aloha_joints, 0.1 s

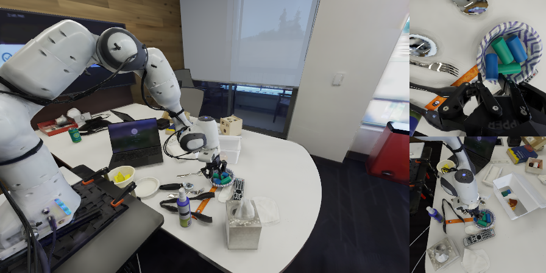R joints -19 53 -9 -109 17 168 86, 532 -322 66, 9 -10 -99, 79 -60 14, 40. Camera -55 -627 654, 75 47 -46, 52 -85 -2
[-0.338, 0.919, -0.164, -1.901, 0.289, 2.931, 1.494, 0.46]

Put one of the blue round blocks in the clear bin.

[-0.376, 0.976, -0.128, -1.843, 0.297, 2.956, 1.475, 0.46]
